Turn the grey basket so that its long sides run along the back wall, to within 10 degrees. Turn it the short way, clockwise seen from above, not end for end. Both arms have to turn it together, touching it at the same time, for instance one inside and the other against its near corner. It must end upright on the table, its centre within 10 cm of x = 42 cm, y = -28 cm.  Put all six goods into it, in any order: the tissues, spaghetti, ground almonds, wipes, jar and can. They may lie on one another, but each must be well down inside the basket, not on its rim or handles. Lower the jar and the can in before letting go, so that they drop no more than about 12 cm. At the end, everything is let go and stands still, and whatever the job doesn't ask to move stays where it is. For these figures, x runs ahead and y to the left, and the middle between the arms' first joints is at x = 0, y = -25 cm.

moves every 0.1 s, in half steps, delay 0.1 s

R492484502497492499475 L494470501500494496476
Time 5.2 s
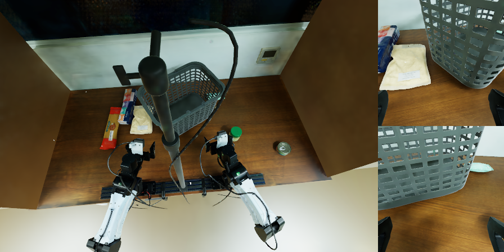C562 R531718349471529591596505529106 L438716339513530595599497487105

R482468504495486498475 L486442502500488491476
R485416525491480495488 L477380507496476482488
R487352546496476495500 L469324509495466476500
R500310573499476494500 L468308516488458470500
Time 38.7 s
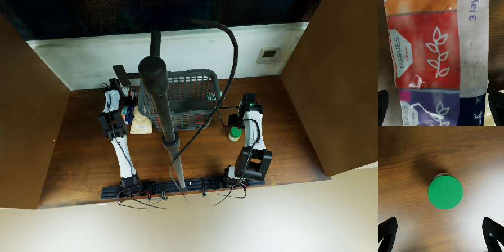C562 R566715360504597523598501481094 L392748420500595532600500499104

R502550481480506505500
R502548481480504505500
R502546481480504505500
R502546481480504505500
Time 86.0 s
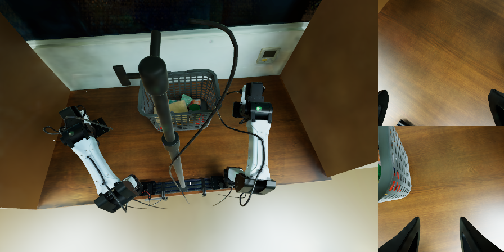C562 R560675360506583556599500489044 L385683336465583543579501562104

hold
hold
hold
hold
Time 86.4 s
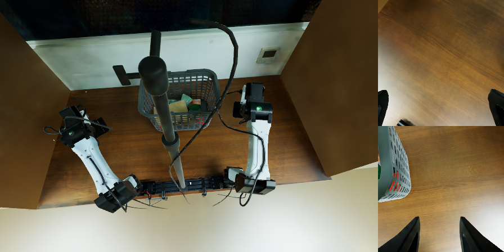C562 R560675360506583556599500489044 L385683336465583543579501562104

hold
hold
hold
hold
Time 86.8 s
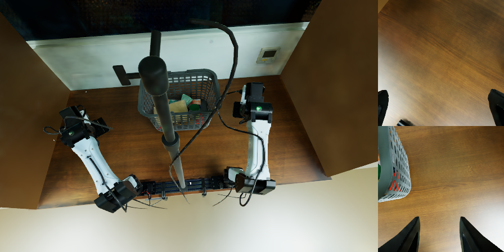C562 R560675360506583556599500489044 L385683336465583543579501562104

hold
hold
hold
hold
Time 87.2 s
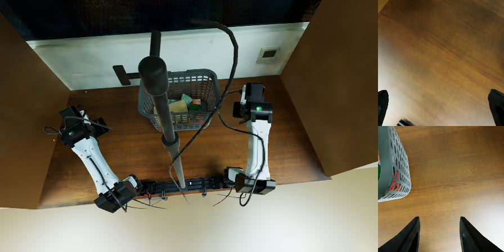C562 R560675360506583556599500489044 L385683336465583543579501562104

done
